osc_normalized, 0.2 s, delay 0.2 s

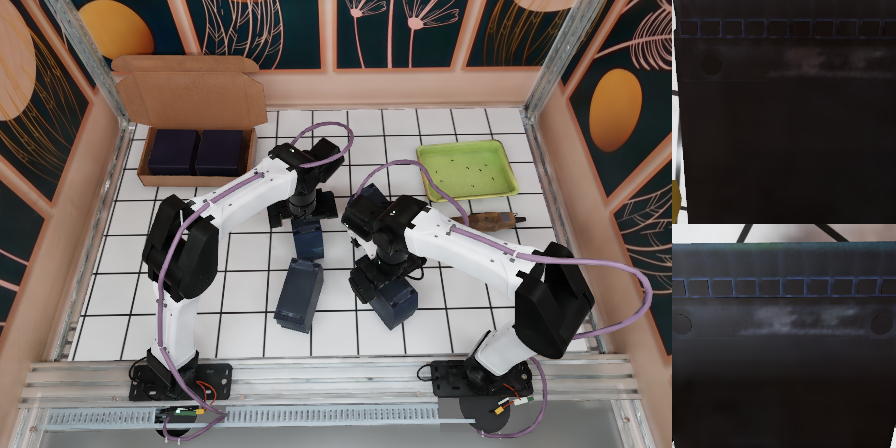R 176 -113 100, 0 0 -100, 56 -83 0, 92. L 334 62 90, 18 5 -98, 18 -98 -2, 91. Camera -166 -7 939, 49 -1 -87, -2 -100 0

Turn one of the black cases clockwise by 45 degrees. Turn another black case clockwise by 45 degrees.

[0.000, 0.000, 0.000, 0.000, 0.000, 0.000, -0.97, -0.003, 0.004, -0.004, 0.005, 0.014, 0.009, -0.98]
